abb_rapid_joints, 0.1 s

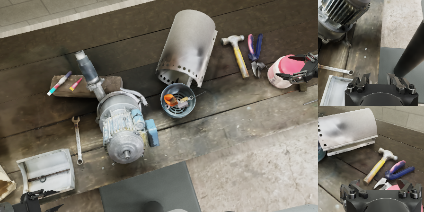R joints 62 -9 -94 59 44 -11 -74, 433 -657 170, 59 40 -71, 55 -83 -1, 88. L joints 61 60 3 -139 -64 -17 33, 209 232 195, 4 -49 -87, -100 -9 0, 40. Camera 186 -95 1073, 25 -7 -97, -29 -96 0
T_ROB_R: MoveAbsJ [61.7,-9.3,-94.1,58.8,43.9,-11.2,-73.7], vmax, fine, tool0;
T_ROB_R: g_MoveTo 88.4;
T_ROB_L: MoveAbsJ [61.0,59.6,2.5,-138.5,-64.3,-16.8,32.5], vmax, fine, tool0;
T_ROB_L: g_MoveTo 40.2;

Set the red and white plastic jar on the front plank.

T_ROB_R: MoveAbsJ [56.0,-15.2,-84.4,56.0,43.7,-11.1,-74.1], vmax, fine, tool0;
T_ROB_R: g_MoveTo 89.2;
T_ROB_L: g_MoveTo 40.3;
